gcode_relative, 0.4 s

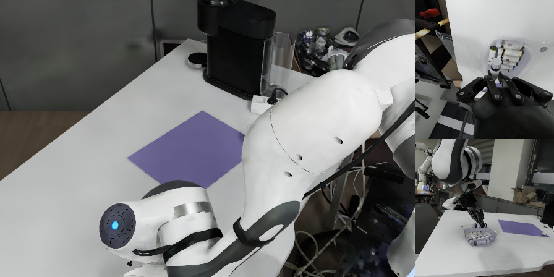R 454 253 106, -2 -54 -84, 96 24 -17, 23. Camera 112 762 962, 38 -66 -65, -87 -50 0

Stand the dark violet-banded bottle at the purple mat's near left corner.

G91 G1 X0.2 Y0.2 Z0.4 A0.1 B-0.1 C-0.2 S0.0
